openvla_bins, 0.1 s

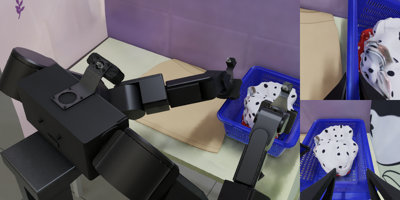R 398 41 1207, 47 -9 88, 84 37 -40, 53. L 307 -17 1423, 54 30 78, 80 9 -59, 17. Base. Camera 1027, 0 -75 -66

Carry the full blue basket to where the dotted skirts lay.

128 128 128 128 128 128 138 134 130 126 125 130 124 0 128 128 128
